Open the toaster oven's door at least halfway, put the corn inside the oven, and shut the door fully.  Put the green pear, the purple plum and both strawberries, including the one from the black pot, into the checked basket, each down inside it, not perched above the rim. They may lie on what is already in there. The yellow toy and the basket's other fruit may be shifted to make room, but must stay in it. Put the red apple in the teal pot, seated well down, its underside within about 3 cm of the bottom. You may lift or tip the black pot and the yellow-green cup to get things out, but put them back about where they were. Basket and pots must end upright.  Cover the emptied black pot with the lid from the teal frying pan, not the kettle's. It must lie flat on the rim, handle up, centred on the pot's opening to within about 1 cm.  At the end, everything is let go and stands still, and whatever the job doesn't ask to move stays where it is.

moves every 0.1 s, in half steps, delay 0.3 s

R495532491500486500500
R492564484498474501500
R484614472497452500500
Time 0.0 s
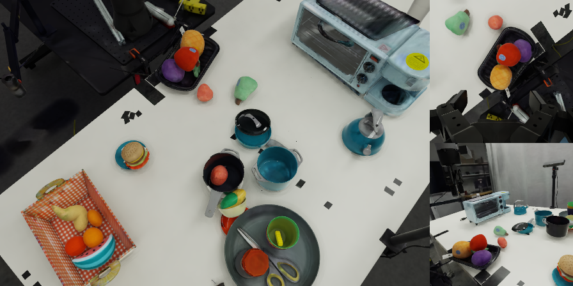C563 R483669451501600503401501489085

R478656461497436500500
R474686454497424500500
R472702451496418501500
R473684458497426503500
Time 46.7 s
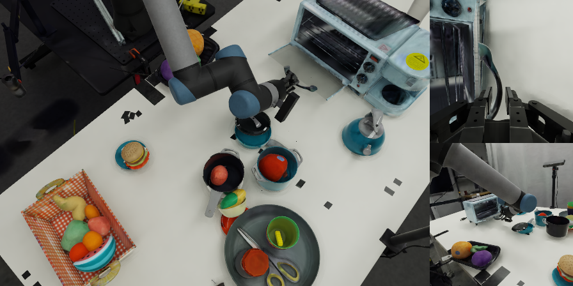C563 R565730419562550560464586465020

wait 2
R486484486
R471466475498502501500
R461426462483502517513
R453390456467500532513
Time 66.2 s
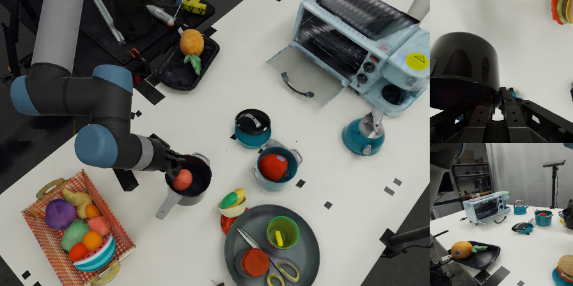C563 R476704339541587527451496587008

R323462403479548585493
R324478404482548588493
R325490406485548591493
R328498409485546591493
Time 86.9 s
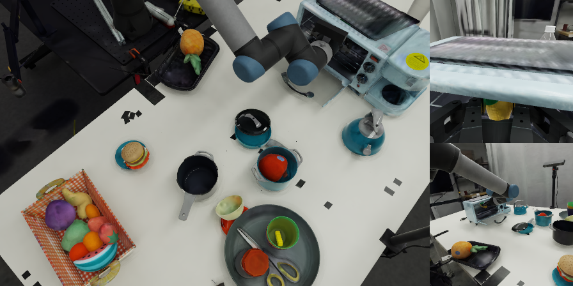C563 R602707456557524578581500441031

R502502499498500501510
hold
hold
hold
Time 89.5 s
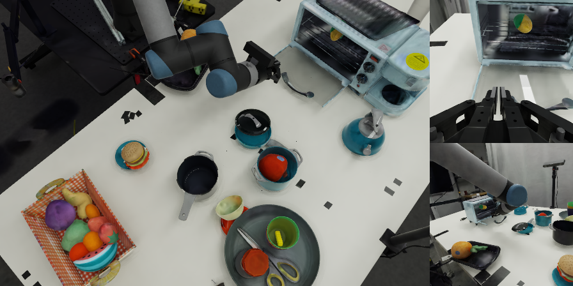C563 R547723430562549561570501429003

R519572523
R531550534
R539530541
R546516545
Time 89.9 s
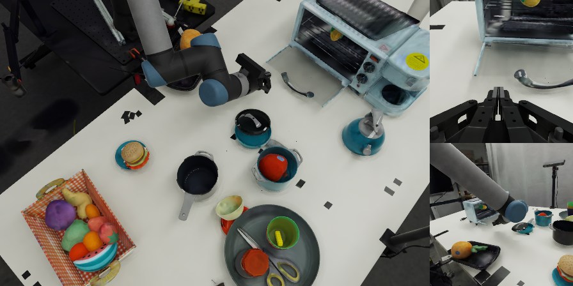C563 R545736431562550560570500428002

R538486539
R529462528
R521430522
R518402516
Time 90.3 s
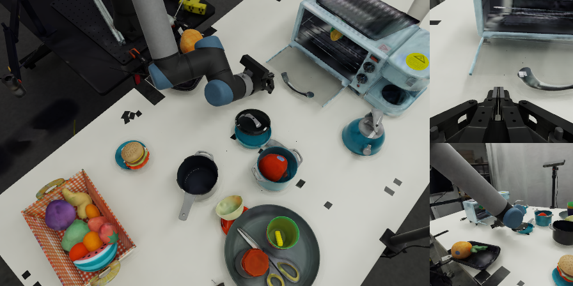C563 R550739436562550560570500428002

R525380524
R533362530
R550358544
R562358555
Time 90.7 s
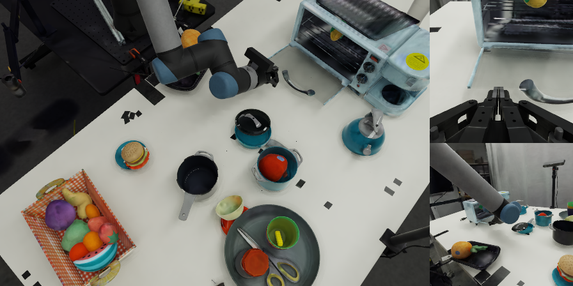C563 R552733438562550560570500428002

R575372568
R584384579
R585406580
R584424579
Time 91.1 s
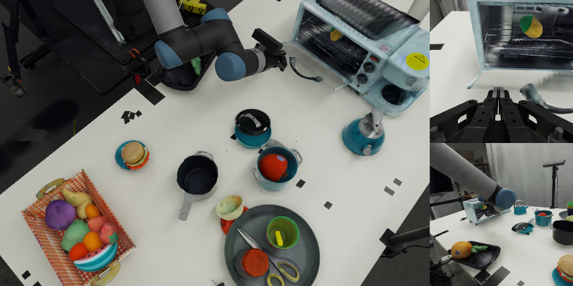C563 R558716444562550560570501428002

R572444568
R561458558
R548468546
R539476535
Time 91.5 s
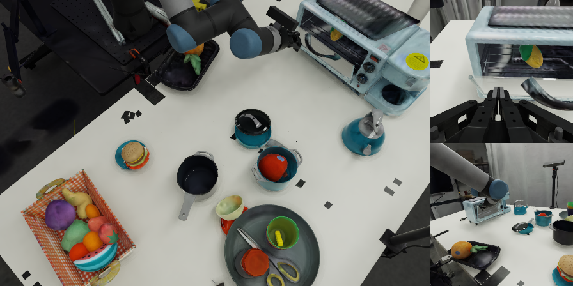C563 R568707453562550560569501428002

R528482524
R517486514
R511490507
R505492503
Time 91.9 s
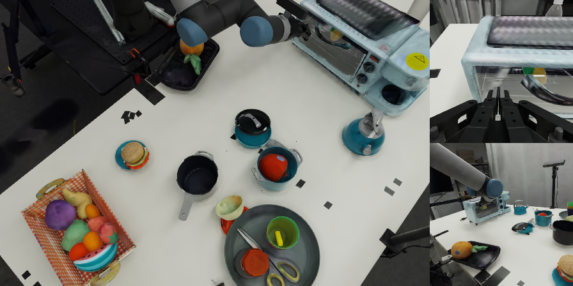C563 R573704458562550560569500428002

R504492502
R503494500
R503494500
R502494499
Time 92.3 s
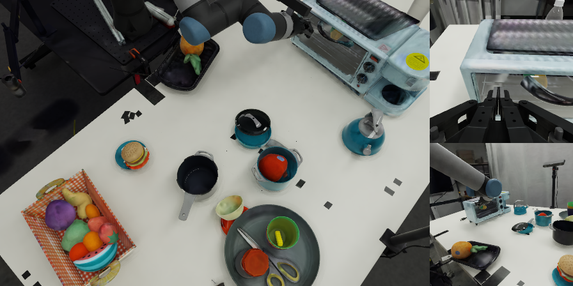C563 R574704459562550560569500428002

R502496499
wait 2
R481488480
R460478461
R435474434495498504499
R417474413489498506499
R395484387479492512514
R379492364470490520500
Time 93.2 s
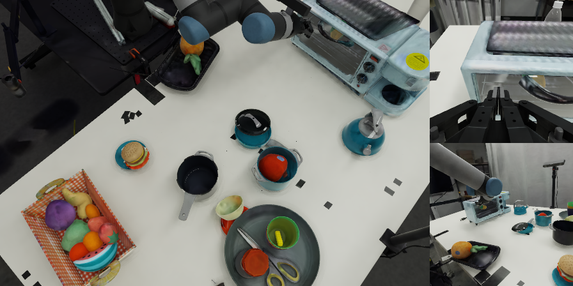C563 R572702457562550560570500428002

R364500345462486524506
R353504333458484527506
R346506327455482527500
R342506322453482528500
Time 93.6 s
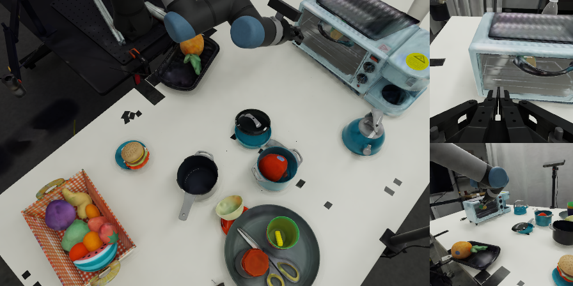C563 R560700443558559557572497430012

R340506321453482528506
R339506319452482530507
R341508318453482531510
R339510316453482531510
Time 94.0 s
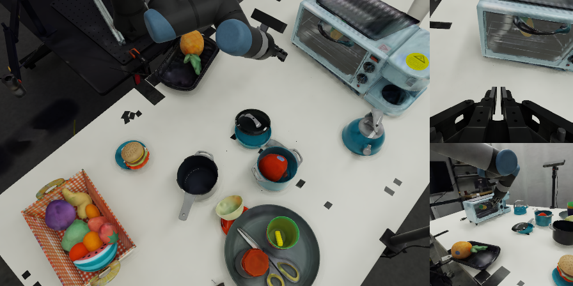C563 R543701422547574548577493437008

R339512316455482530507
R339512316455482530506
R339512316455482530508
R339512316453482531507
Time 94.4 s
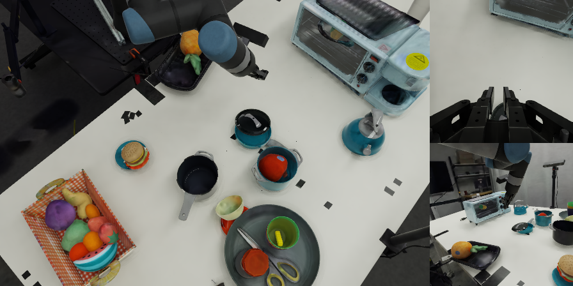C563 R524701400534588534582490444017

R341512318453482531508
R341512318453482531507
R350518329456484529506
R359524339461484525506
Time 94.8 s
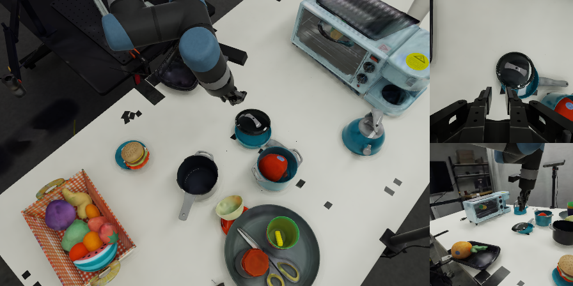C563 R506702378521596518588490453024

R370538353471490519500
R379550364482492513500
R397556385491496508500
R412560404497498505500
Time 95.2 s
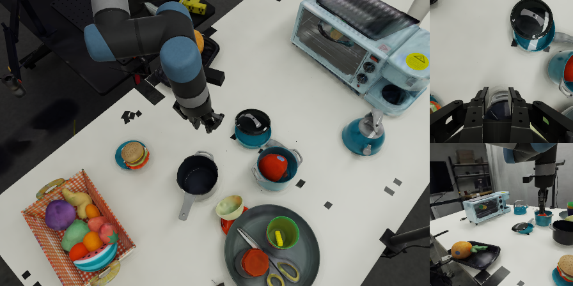C563 R489703358510600501591492461030

R437548433
R457534458
R474524478
R483516488
